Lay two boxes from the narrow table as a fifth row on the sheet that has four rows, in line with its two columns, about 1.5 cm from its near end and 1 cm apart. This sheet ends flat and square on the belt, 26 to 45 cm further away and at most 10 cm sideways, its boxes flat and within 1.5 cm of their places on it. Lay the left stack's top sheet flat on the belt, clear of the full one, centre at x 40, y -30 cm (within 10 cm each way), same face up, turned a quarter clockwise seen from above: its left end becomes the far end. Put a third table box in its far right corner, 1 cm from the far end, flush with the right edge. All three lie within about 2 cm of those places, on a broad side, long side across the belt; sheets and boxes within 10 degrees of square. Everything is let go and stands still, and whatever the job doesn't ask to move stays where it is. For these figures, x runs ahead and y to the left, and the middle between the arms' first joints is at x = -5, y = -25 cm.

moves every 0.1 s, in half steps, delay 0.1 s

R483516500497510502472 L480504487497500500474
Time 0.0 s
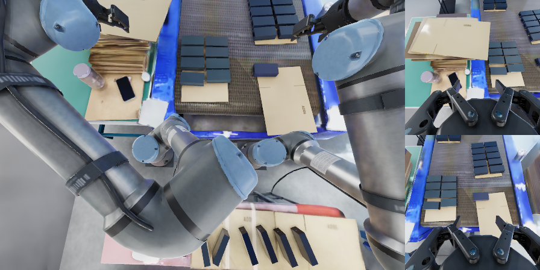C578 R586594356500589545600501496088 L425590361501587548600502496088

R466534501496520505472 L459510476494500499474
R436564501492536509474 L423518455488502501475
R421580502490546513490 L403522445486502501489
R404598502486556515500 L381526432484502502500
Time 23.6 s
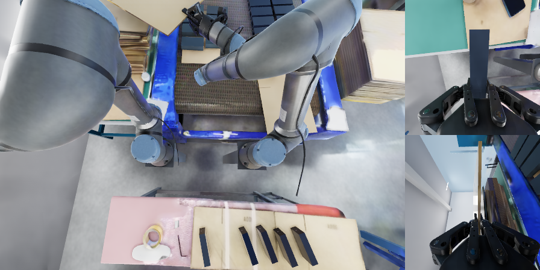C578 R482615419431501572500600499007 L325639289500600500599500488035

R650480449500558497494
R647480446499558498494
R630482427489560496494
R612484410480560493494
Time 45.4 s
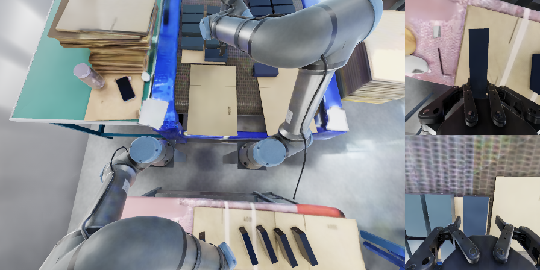C578 R527677429497600502503502400087 L502701126499600500598500519035

R538456414521438524500 L504384578
R536456418521440524500 L504418615
R536458415521440524500 L504446645
R536456415522440526500 L506448644
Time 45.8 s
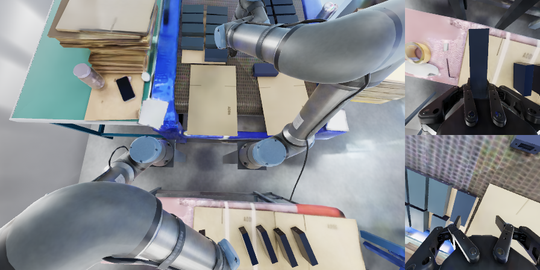C578 R533668414480597511537518409087 L503683141500600500598500519035

R536456415521440524500 L504452645
R536456415523440523500 L504452645
R536456415523440523500 L503454646
R536456415522440526500 L503454646
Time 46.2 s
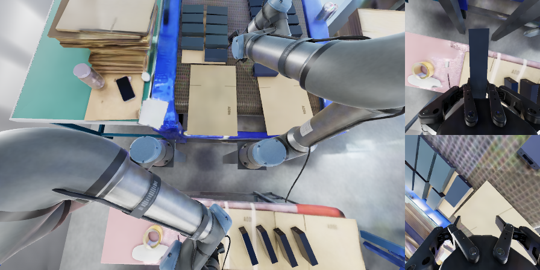C578 R539660399461591513563537432087 L503674168499600500598500519035

R536456415522440526500 L503456646
R536456412521440524500 L505456646500500497490
R536456412523438523500 L504458648
R536456412521440524500 L504460648501500494490
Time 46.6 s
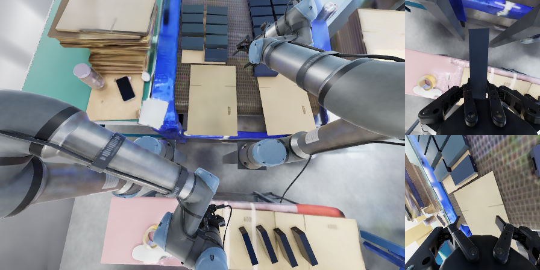C578 R547650381442581505577557470087 L504665198500600500598500519035

R533458417521442524500 L502462649501500494490
R532460423520446523500 L504464650502500493490
R525470443515458516500 L504466650502500493490
R520478457511470512500 L502468652501500492490
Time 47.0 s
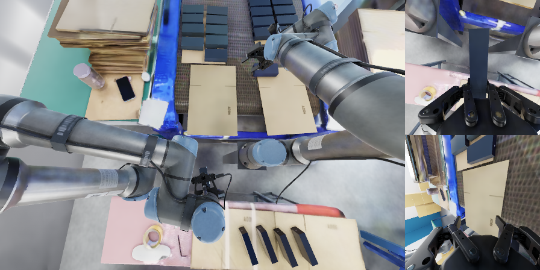C578 R552644368432573494573568501087 L504660221503600501598497519035

R510490480505486506500 L501472650500500490490
R504494492502494503500 L501472650502500489490
L502474649502500489490
L502474652503502488490
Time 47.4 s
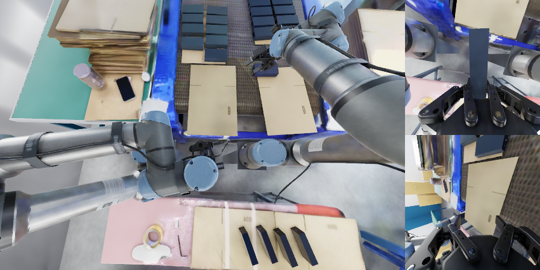C578 R554642364430571490570571511087 L504654249509600502598491519035

L502478652503502488490
L502478652503502488490
L511478650502500486490
L519476651504500482490
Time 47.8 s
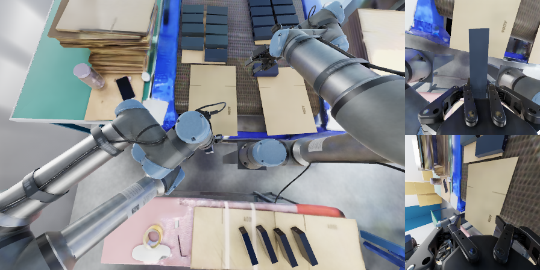C578 R554642364430571489570571510087 L505650276516599503597483518035

L535478649505500476490
L544480647505502474490
L560484643505502471490
L568484639506502468490
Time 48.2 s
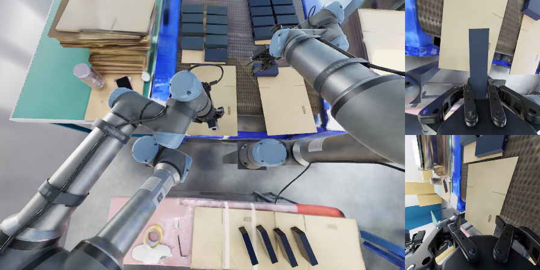C578 R554642364430571489570571510087 L511647303530595505594469517035

L582486631508502464490
L588486629508502461490
L594488624508502461490
L596488623507502460490
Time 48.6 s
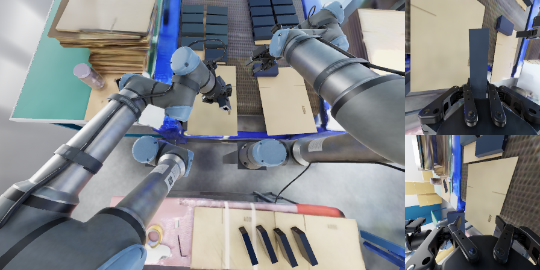C578 R554642364430571489570571510087 L528644329554584509583446514035

L594498607506504465490
L591508597506502468490
L570522560504502482490
L554528532503500490490
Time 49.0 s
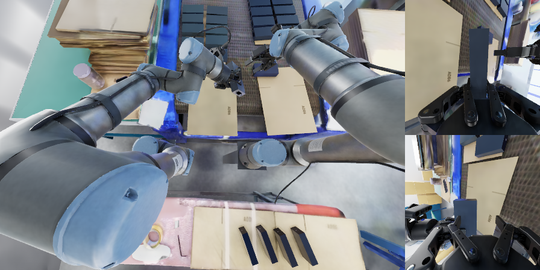C578 R554642364430571489570571510087 L543645346568572510572431511035

L528518507
L512508506
L500496503
hold
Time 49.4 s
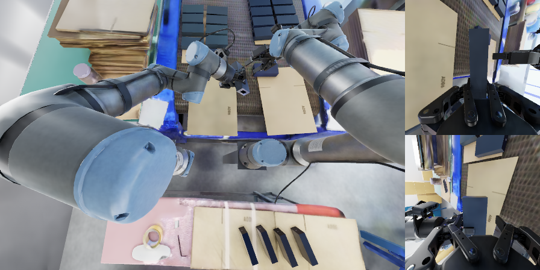C578 R554642364430571489570571510087 L548648348570571510570429510035

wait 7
R481510494
R463520491
R450534487
R453538491
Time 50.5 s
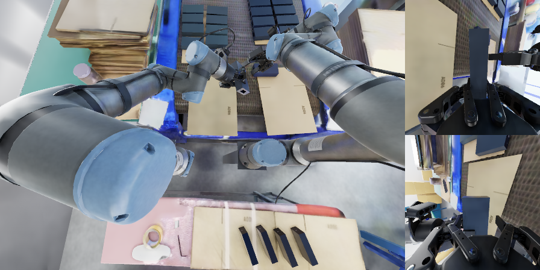C578 R550644363430571489570571510087 L548648348570571511570429510035

R457540493
R461538492
R478522494
R490510497
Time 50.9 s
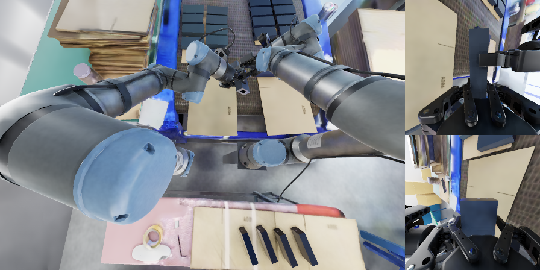C578 R542651362430571489570571510087 L548648348570571511570429510035

R500502500500502500460
R500502500500502500460
R500500500500502500460
R500500497500500500460
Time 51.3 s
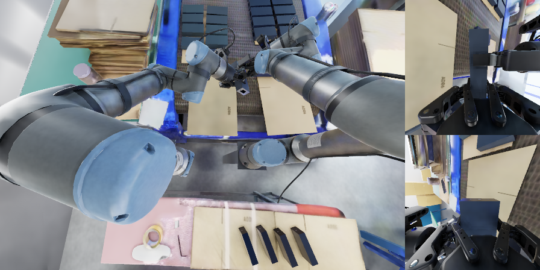C578 R542652362430571490570571510078 L548648348570571511570429510035

R500500497500500500460
R500500497500500500460
L500500500500500500527
L500500500500500500527
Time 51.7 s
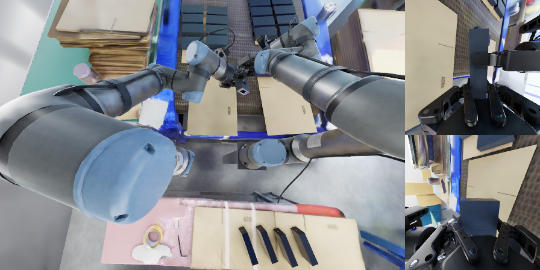C578 R542652362430571490570571510078 L548648348570571511570429510035

L500500500500500500527
L500502500500500500522
L482484496500500500509
L464466495
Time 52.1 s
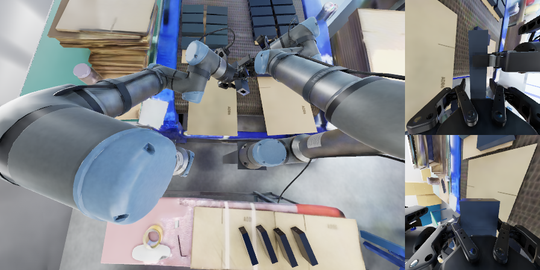C578 R542652362430571490570571510078 L547648348570571511570429510062

L429442479498500504500
L409436466497498510500
L394466427494494525500
L395506401489490538500
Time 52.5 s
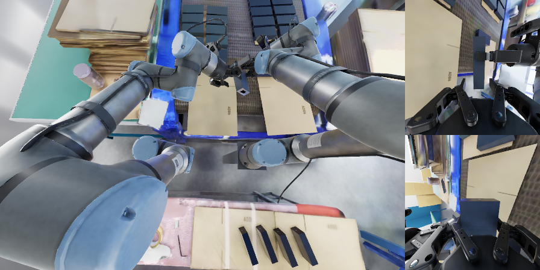C578 R542652362430571490570571510078 L535638344567574511573432511062

L398534379488490547500
L401536376488490547500
L414536367490490543500
L423534362490490540500
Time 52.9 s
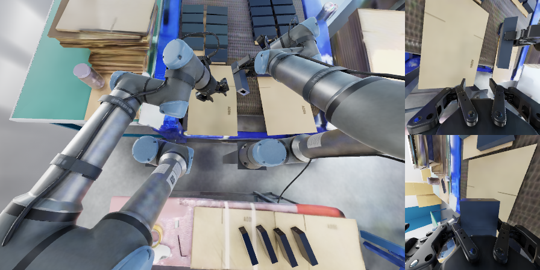C578 R542652362430571490570571510078 L516642323544590509587456520062

R493502508498506497490 L443530355493492533500
R486504515496512495490 L455528351492494529500
R475506527491520492490 L474524344493496520500
R468508534490526490490 L486522342495496516500
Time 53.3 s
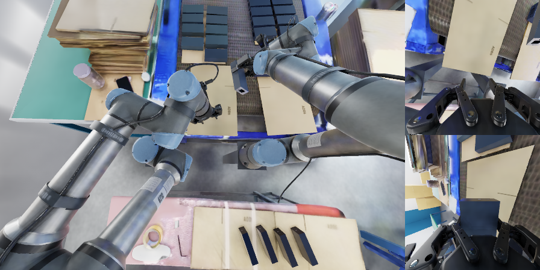C578 R540652364431572492572570505078 L506647297524597506593476526062

R457510543486534485490 L495520341496496515500
R455512549486538485490 L498520341496496515500
R450514550484540482490 L498520341495498514500
R450514553485540484490 L502520343497498512500
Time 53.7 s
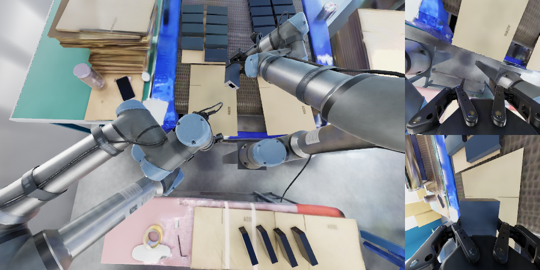C578 R533653371436577501576563484078 L505651268514599504595485529062

R448510554484542482490 L507522344497498512500
R451512555485542484490 L513524345498498511500
R451510555484542482490 L520528347497498510500
R450512553485542484490 L525532348499498508500
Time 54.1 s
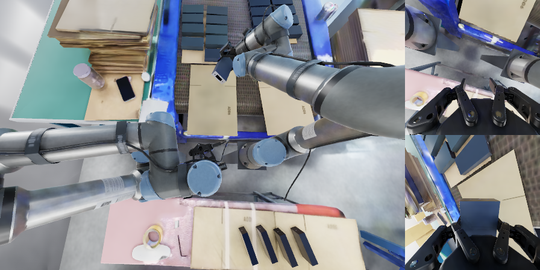C578 R524655381446584508575552458078 L507655240508600502595492530062

R448512554485542484490 L535536351499498508500
R449514551485542484490 L541538351499498508500
R448512554484542482490 L549540355498498507500
R450512553484542482490 L554544356499498506500
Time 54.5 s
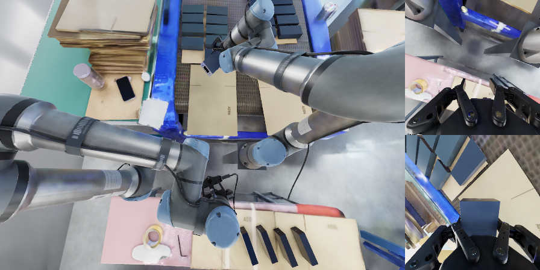C578 R515657390458590513565540435078 L513661213503600501595497532062

R450512553484542482490 L562548363
R451514552485542484490 L567550366500500503500
R448518554485542484490 L575552373
R449520556484542482490 L580554374
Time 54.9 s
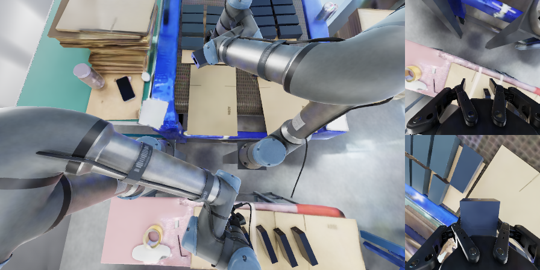C578 R506659400472595513548526416078 L525669188501600500595499532062

R449528561484542482490 L583556377
R450534566484542482490 L584556379
R450548573485540484490 L584556379
R450554576485540484490 L584558379
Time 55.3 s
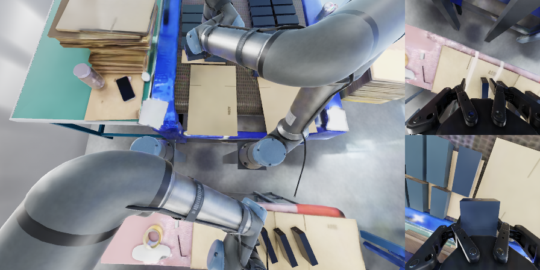C578 R497664411485598509526513404078 L541679165501600500595499532062

R454562575486536485490 L581558378
R457564573488534487490 L581558378
R467562563490526487490 L577554386
R473556553493520490490 L572552393
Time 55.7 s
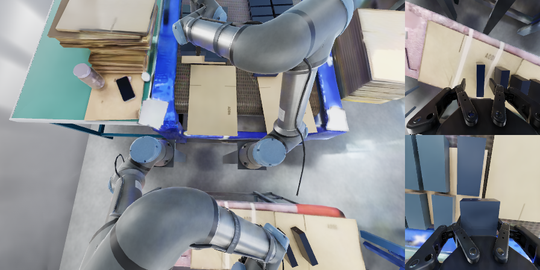C578 R489674425495600503505504400078 L556688143501600500595499532062

R482542539494512492490 L554542419
R486532528495510496490 L539532438
R495518516498506497490 L517518472
R499510506 L506510488
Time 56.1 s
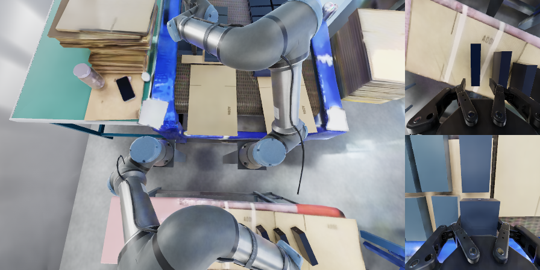C578 R485681432500600500496500400078 L566695129501600500595499532062

L496504501
L497504500
L497504500
hold
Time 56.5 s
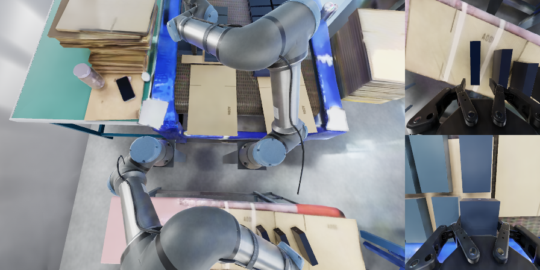C578 R485682432500600500495500400078 L567695129500600500595499532062

hold
hold
R502524499500498500490 L499522498
R502546499500496500490 L497542500
R502556499 L496564498
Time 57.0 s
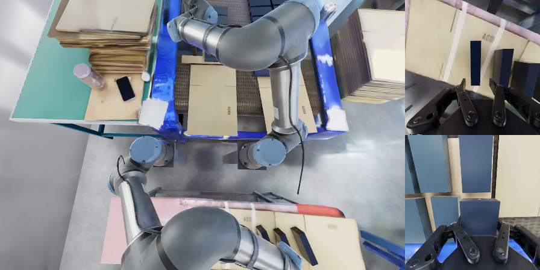C578 R485685432500600500496500400078 L566699128500600500595500532062

R502550499500496500490 L496568498
R502542499 L497568500
R500538500 L498562501
R501522502500500500514 L498554501
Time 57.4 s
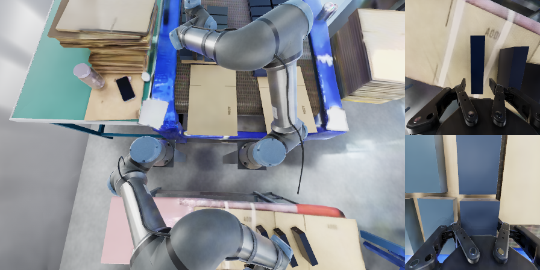C578 R485693432500600500498500400078 L566709128500600500595500532062

R501510502500500500510 L500550500
R500502500500500500510 L500530500
R500502500500500500506 L498514501
L498500501500502500460
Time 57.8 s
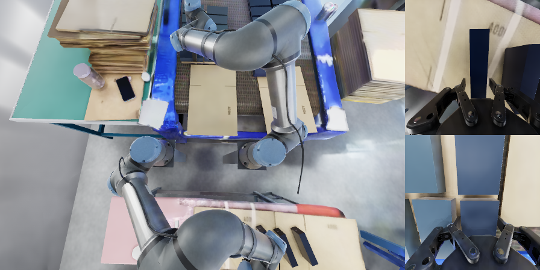C578 R485694432500600500498500400087 L566717128500600500595500532062

L498500501500502500460
L500498500500500500460
L502498499500500500460
L500496500500500500465
